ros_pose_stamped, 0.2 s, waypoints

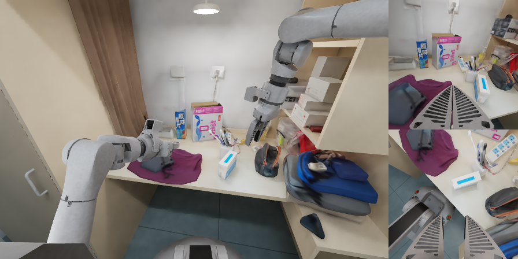R 315 -215 308, 11 13 -99, 60 -80 -4, 51. L 359 101 260, 79 -41 -46, -40 -91 12, 0. Base. Camera -239 24 647, 89 0 -46, 0 -100 0
right_pose: {position: {x: 0.3145, y: -0.2154, z: 0.3075}, orientation: {x: -0.945, y: -0.315, z: -0.074, w: 0.046}}
right_gripper: {position: 0.0507}
left_pose: {position: {x: 0.3589, y: 0.1008, z: 0.2602}, orientation: {x: 0.841, y: -0.143, z: 0.497, w: 0.158}}
left_gripper: {position: 0.0000}
base: {forward: 0.0000, left: 0.0000, turn_left: 0.000}

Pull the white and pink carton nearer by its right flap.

right_pose: {position: {x: 0.3146, y: -0.2154, z: 0.3075}, orientation: {x: -0.945, y: -0.315, z: -0.074, w: 0.046}}
right_gripper: {position: 0.0505}
left_pose: {position: {x: 0.3589, y: 0.1007, z: 0.2603}, orientation: {x: 0.841, y: -0.143, z: 0.498, w: 0.158}}
base: {forward: 0.0095, left: 0.0026, turn_left: 0.009}
